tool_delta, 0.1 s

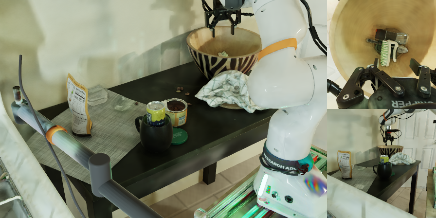R 241 689 1622, 8 99 -10, -98 5 -21, 77. Camera 855, 0 54 84, 100 0 0

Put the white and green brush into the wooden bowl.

R496500502500499500499
